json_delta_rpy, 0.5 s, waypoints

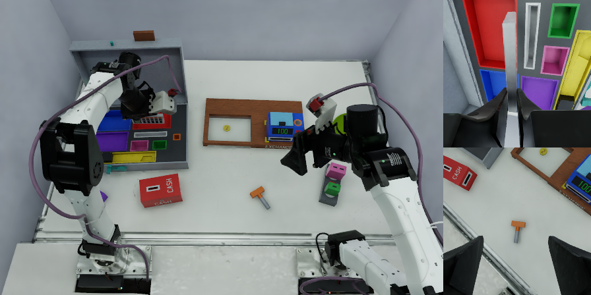R 220 -176 271, 51 64 -57, 64 -73 -24, 79. L 408 270 148, 20 -18 -96, -98 -5 -20, 10. Camera -166 6 976, 49 0 -87, 1 -100 0

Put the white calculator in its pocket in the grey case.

{"right": {"position": {"x": 1.5, "y": -7.0, "z": -13.5}, "rotation": {"roll": -1.8, "pitch": 1.9, "yaw": -1.6}, "grip": 0.91}, "left": {"position": {"x": -14.3, "y": 3.7, "z": -27.8}, "rotation": {"roll": -0.6, "pitch": 5.2, "yaw": 0.7}, "grip": 0.00}}
